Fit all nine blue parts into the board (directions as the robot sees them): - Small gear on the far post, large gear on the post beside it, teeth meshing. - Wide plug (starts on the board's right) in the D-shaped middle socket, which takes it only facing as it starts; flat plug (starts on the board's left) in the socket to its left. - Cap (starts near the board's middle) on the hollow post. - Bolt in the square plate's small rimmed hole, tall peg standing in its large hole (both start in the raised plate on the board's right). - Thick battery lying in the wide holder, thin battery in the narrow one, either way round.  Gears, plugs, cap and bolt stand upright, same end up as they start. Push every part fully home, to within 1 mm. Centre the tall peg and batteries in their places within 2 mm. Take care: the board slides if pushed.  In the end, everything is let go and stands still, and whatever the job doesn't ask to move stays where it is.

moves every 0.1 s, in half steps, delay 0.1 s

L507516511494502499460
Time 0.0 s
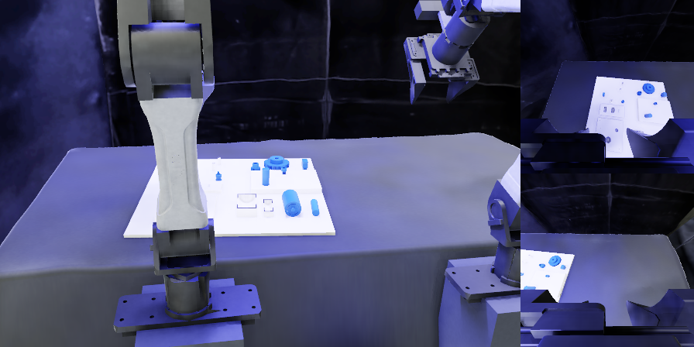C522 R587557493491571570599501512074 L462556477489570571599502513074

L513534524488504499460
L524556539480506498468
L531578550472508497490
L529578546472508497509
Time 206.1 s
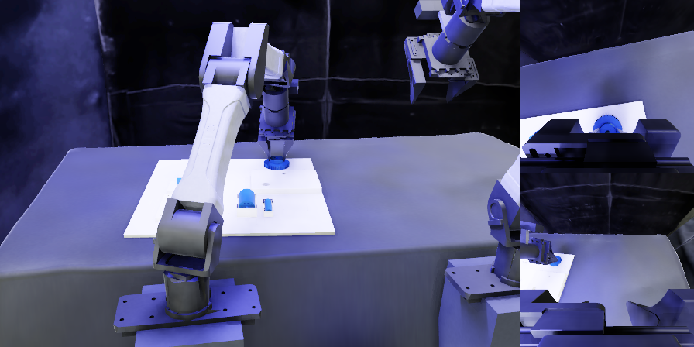C522 R587557493491571570599501512074 L511603529507585553599500487031

L500500498500500500472
L500500498500500500472
L500500498500500500472
L502480500504500498490
L502462502506500497490
L502440504511500495490
L503420506517500494490
L503408508519500494490
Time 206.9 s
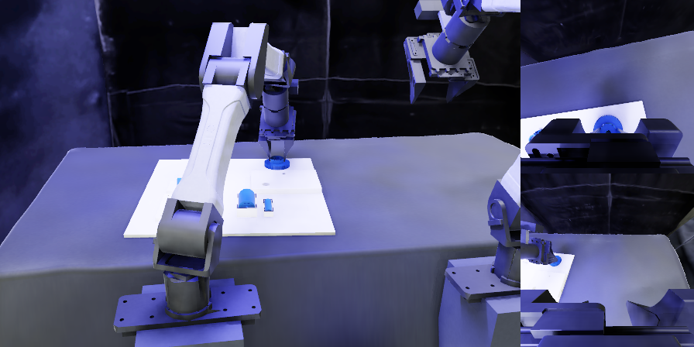C522 R587557493491571570599501512074 L511603529507585553599500487030

L503398508521500494490
L480414502517492494490
L455436493511486495490
L425456486504476496490
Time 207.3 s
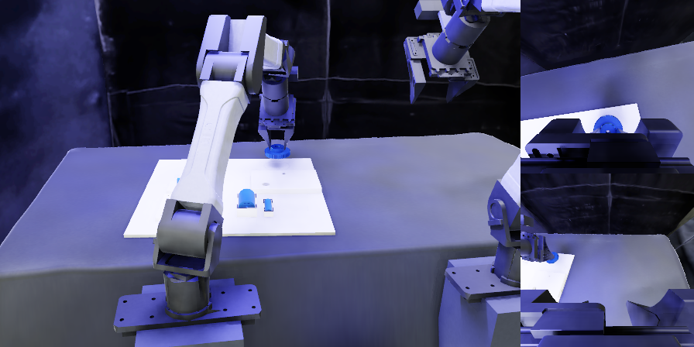C522 R587557493491571570599501512074 L510595530508581557599499487030

L407468482502470498490
L407472482502468498490
L412468480504468498490
L415462482506468497490
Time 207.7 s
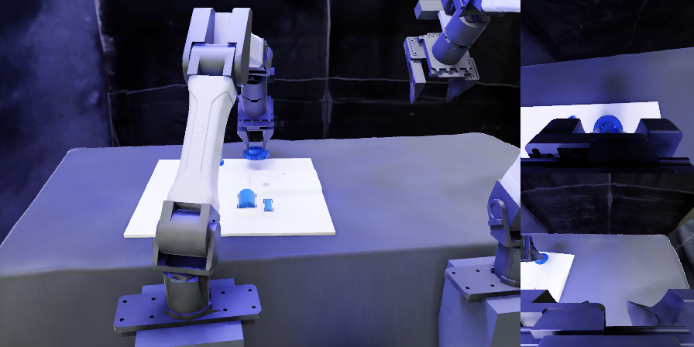C522 R587557493491571570599501512074 L496596527501584555600500499030

L417460483506468497490
L421460485508468497490
L431462488508470499490
L445464488508474499490
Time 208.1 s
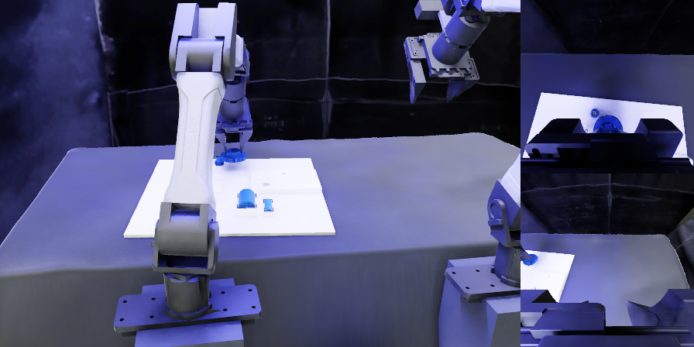C522 R587557493491571570599501512074 L483596524494585553599499513030

L459464489508480499490
L467466490508482499490
L473464493508484499490
L478468496508486499490
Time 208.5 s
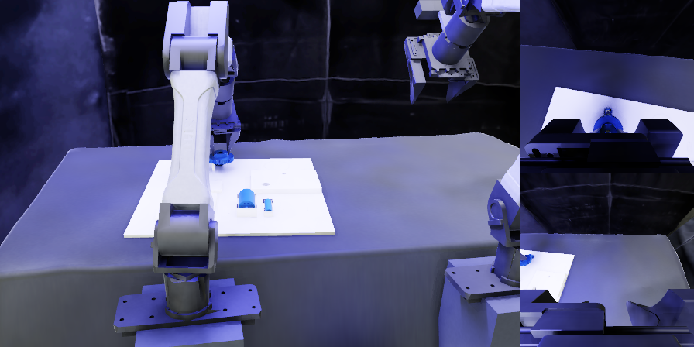C522 R587557493491571570599501512074 L477597523490585552598500520030

L484472496508488499490
L487478494508490501490
L487482494508490501490
L486482496508490501490
